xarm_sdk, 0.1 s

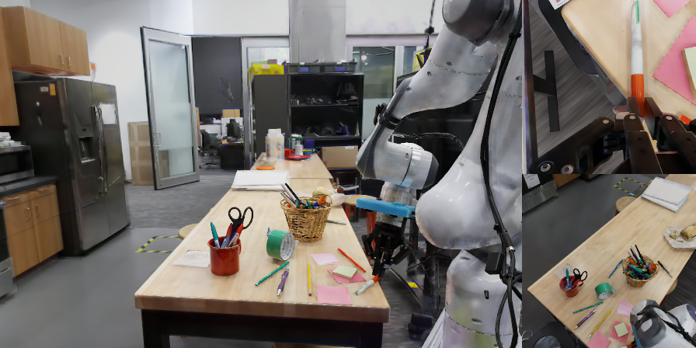R 228 -151 19, 4 43 -90, 99 -12 -1, 9. Camera -50 657 421, 63 -76 -18, -77 -64 -1
arm.set_servo_cartesian([227.8, -151.4, 19.0, -179.5, -25.3, 83.1])
arm.set_gripper_position(92)

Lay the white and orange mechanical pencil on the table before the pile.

arm.set_servo_cartesian([230.3, -150.6, 19.1, -179.5, -25.3, 83.1])
arm.set_gripper_position(3)
